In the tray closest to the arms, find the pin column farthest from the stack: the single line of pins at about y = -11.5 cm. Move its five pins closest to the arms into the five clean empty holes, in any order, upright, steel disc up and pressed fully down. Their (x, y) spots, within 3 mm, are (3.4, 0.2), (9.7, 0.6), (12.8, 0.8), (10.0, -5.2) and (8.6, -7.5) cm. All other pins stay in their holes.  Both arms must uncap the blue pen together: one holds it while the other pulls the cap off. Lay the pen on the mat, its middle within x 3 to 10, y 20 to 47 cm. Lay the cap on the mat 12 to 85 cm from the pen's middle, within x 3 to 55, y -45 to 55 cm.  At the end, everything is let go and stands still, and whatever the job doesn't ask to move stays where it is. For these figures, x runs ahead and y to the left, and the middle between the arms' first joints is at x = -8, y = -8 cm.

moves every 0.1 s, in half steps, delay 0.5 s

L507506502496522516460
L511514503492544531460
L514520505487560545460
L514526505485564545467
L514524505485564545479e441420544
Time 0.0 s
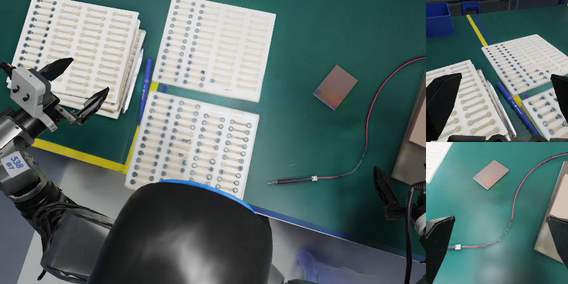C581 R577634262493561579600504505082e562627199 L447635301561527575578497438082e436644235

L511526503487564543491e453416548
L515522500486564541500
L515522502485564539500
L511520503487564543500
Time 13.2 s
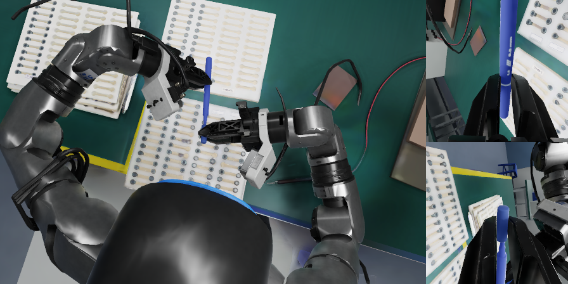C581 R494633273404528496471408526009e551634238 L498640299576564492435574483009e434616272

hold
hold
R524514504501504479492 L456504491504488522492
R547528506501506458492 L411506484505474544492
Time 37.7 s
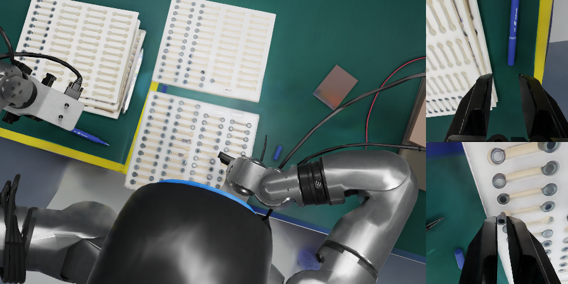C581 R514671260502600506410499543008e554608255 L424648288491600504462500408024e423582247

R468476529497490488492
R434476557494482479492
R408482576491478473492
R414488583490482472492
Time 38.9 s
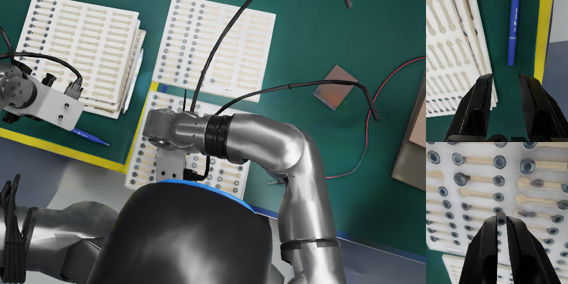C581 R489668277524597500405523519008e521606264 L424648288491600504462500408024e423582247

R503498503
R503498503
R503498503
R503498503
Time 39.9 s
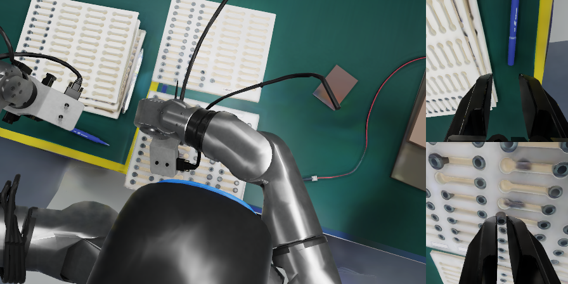C581 R488670281526597499405526520008e513607262 L424648288491600504462500408024e423582247

R502504501
R505506503
R503508503
R500510500
R500508500
R500508500
R498506501
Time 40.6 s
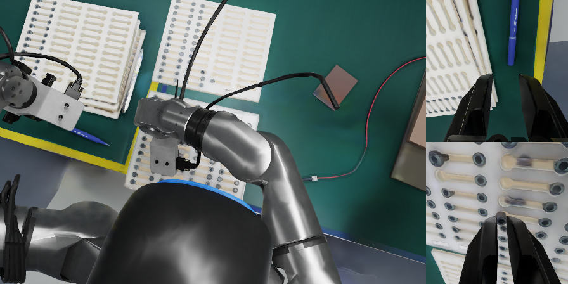C581 R488670281527596500406526521008e513607262 L424648288491600504462500408024e423582247

R496504499e487494497
R496504499e487492497
R497504497
R497506497
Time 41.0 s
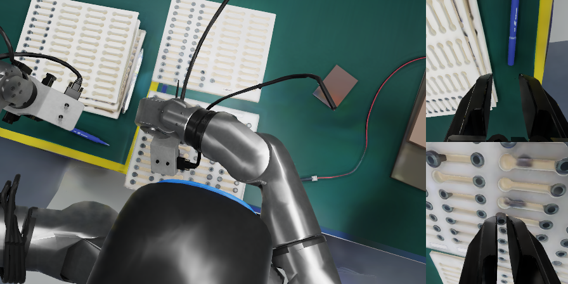C581 R488671281526596499406526521008e513608261 L424648288491600504462500408024e423582247

R493504498
R493506498
R493506498
R495506497
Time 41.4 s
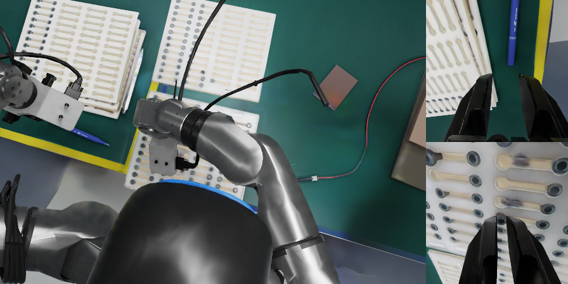C581 R488672282527596500406526520008e511607261 L424648288491600504462500408024e423582247

R495508497500500506492
R497508497501500512492
R499508496503500518492
R499508496505500526492
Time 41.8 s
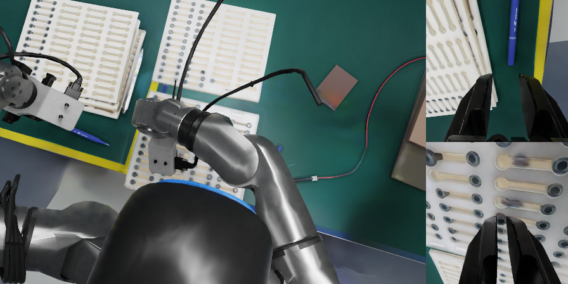C581 R487672282528596500406528521008e510607261 L424648288491600504462500408024e423582247

R501508496506500530492
R501508496507498533492
R501506498509498535492e554482510
R501506496506498523492e535488505
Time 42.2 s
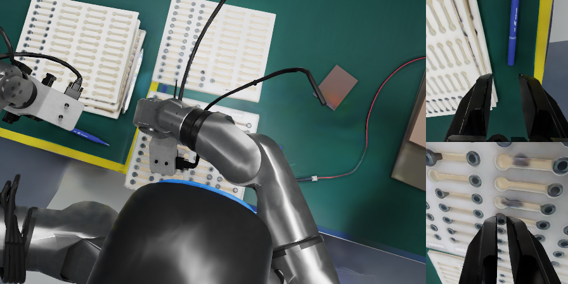C581 R488672282525597500405525521008e512606261 L424648288491600504462500408024e423582247

R501506496504498509492
R501506498
R501506498
R501506498
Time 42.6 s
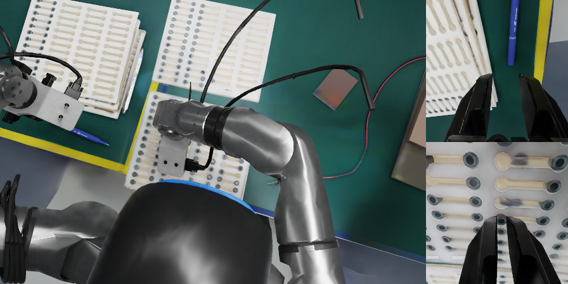C581 R488672282507600503403506523008e520603264 L424648288491600504462500408024e423582247

R501506498
R501506498
R501506496
R501506496498498501514
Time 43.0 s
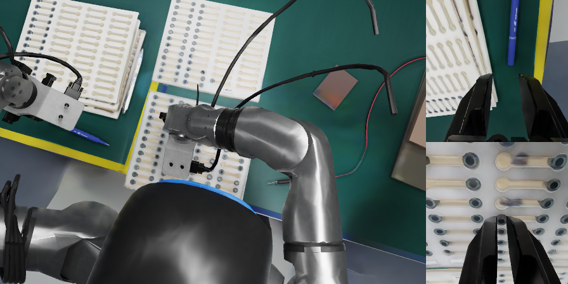C581 R488672282500600506403499522008e524601265 L424648288491600504462500408024e423582247

R501506496498498501506
R501506496
R507506496
R505506497
R505506497
R505506497
R505500497
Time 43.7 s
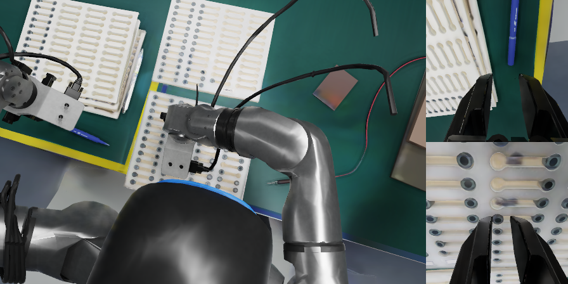C581 R487672282499600506402497522015e524601265 L424648288491600504462500408024e423582247

R505492497
R505484497
R500476500
R528478466497502503500
R558486431493502504500
R580492404489500505500
R579494392486494504500
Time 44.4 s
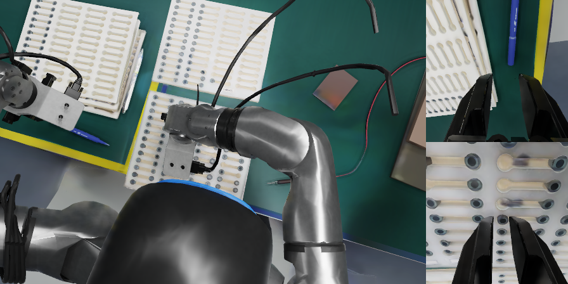C581 R488672281501600506402499521014e525601265 L424648288491600504462500408024e423582247

R580494396489494505500
R580494396489494505500e590494466
R552506430493494504500e560510476
R517516464497494503500
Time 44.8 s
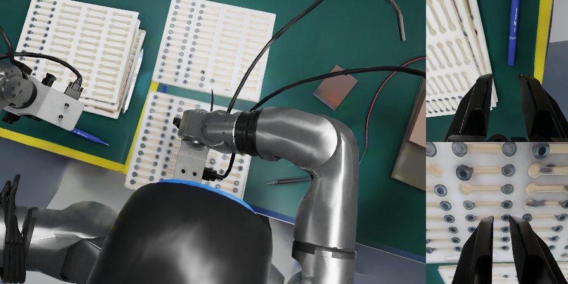C581 R496668276501600503403500524014e532597264 L424648288491600504462500408024e423582247

R497518490502492501500
R497514497
R498506499
R496504499
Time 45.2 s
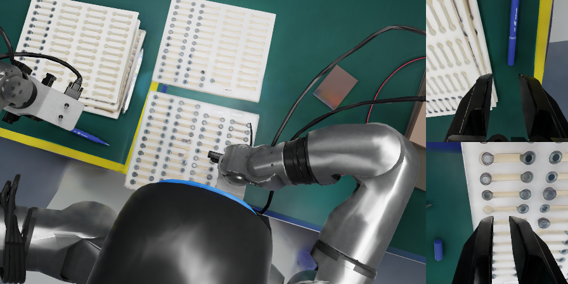C581 R511667259499600496403500525014e546593261 L424648288491600504462500408024e423582247

R496502499
R495502497
R497502495
R497500497
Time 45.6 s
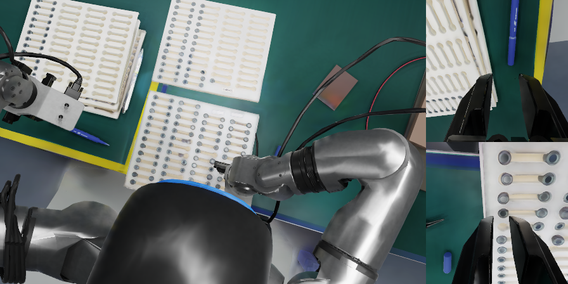C581 R512670256499600496403500523014e549596260 L424648288491600504462500408024e423582247

R497500497
hold
hold
hold
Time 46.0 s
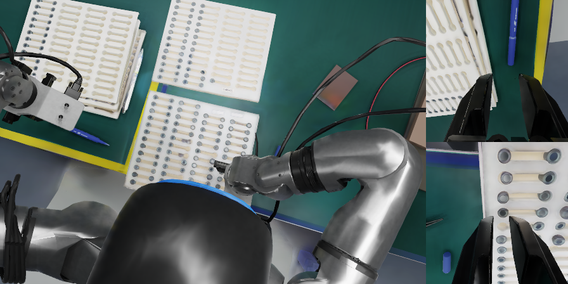C581 R512670257499600496403500523014e548596260 L424648288491600504462500408024e423582247

hold
hold
R500504500
R500508500
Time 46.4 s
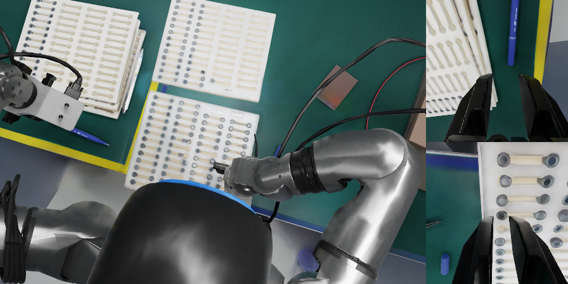C581 R512670256498600496402499522014e549596260 L424648288491600504462500408024e423582247

R500512500
R500514500
R500510500
R502506501
R502504501
R502504501
hold
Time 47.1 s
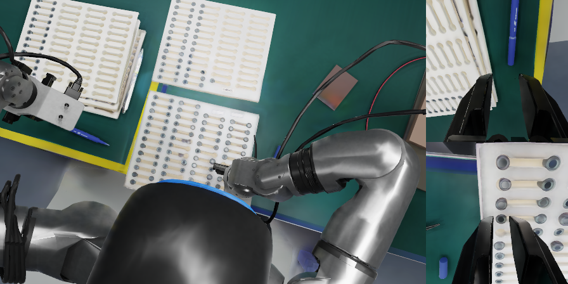C581 R512671256498600496402499522014e548597260 L424648288491600504462500408024e423582247

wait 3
R502500501
R502494501
R502496501
R503496503
R502500501
R502502501
R501504502
R502506501
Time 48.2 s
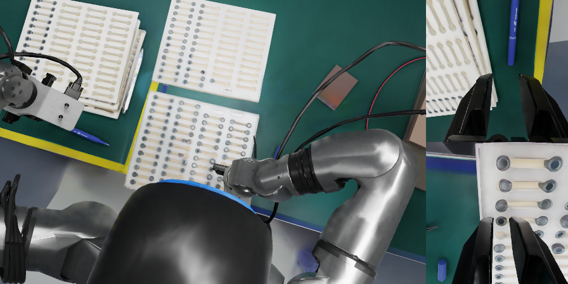C581 R512672256498600496402499522014e548598260 L424648288491600504462500408024e423582247

R500506500
R502504501
hold
hold
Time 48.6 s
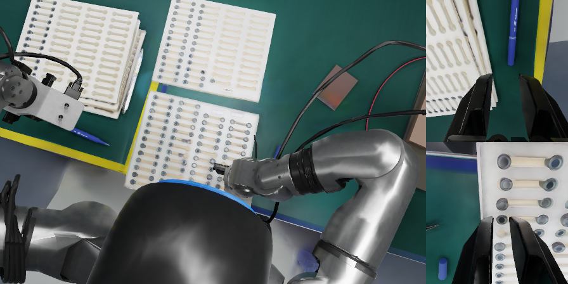C581 R512672256498600496402499522014e548597260 L424648288491600504462500408024e423582247

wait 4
R502502499499502498486
R502502499499502498486
R500502500498502501492
R500502500498502501492
R500502500498502501492
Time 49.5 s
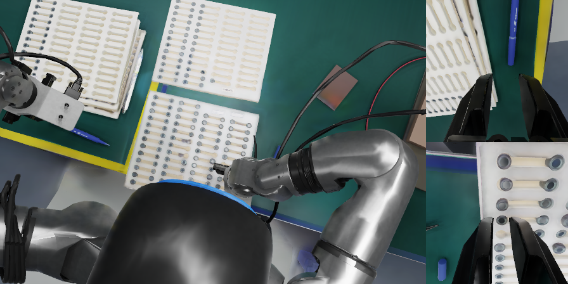C581 R512672256498600496402499522014e548598260 L424648288491600504462500408024e423582247

hold
hold
R502498499
R500494500
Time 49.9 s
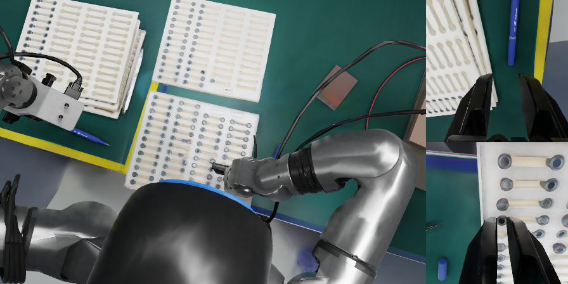C581 R512672256498600496402499521008e548598260 L424648288491600504462500408024e423582247

R501488502
R500482500
R500478500
R501476498
R468476521497500488492
R435476544494500479492
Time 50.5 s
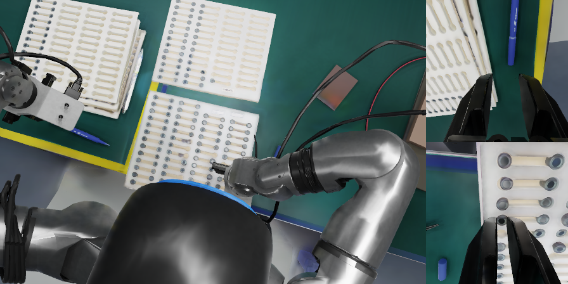C581 R512672256498600496402499522008e549597260 L424648288491600504462500408024e423582247

R409482563493502473492
R410486574492508471492
R408498574493508473492
R406504576493508473492
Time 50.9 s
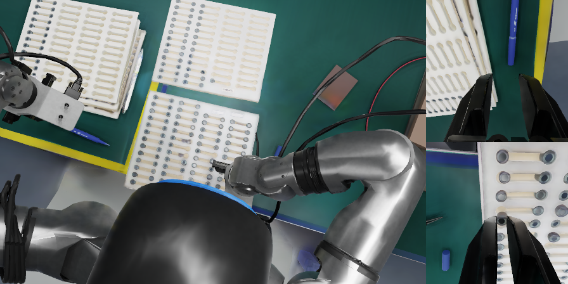C581 R512668257499600496402499522008e547595260 L424648288491600504462500408024e423582247

R438510556495508483492
R472514536498510494492
R501510518500510500492
R500510506
